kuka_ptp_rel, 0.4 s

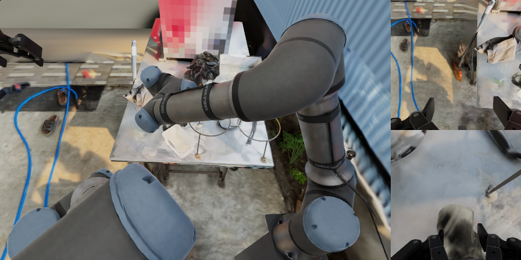R joints -34 -123 -95 -63 73 113, 505 18 16, 14 -31 -94, -83 -55 6, 53. L joints -44 -54 -110 -86 71 42, 371 417 417, 46 1 -89, 1 -100 0, 88. Camera -118 6 753, 61 -5 -79, -5 -100 3

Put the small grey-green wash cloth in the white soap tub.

R: PTP_REL {A1 -0.12, A2 1.62, A3 2.51, A4 -4.02, A5 -0.01, A6 -0.14}
R: GRIP(12.5)
